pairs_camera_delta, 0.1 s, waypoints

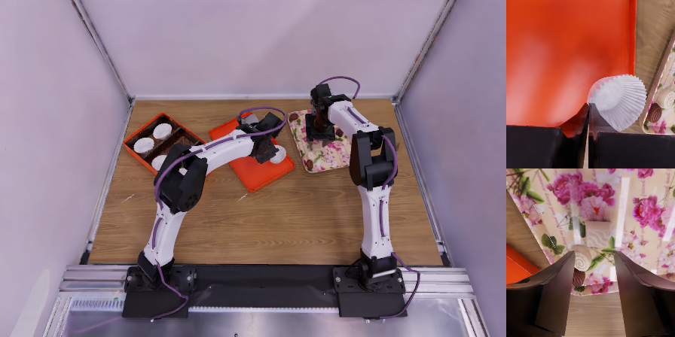R 236 -94 1115, 2 23 97, 100 -2 -2, 45. L 51 -44 1060, 8 -2 100, 85 -52 -8, 2. Camera 952, -2 -53 -85

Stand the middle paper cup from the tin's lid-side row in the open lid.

R: position x=+3 y=+6 z=+23 rotation rx=+1.5 ry=+0.3 rz=+1.4 grip=+1 | L: position x=+2 y=+16 z=+27 rotation rx=-0.1 ry=+0.3 rz=+0.7 grip=-1
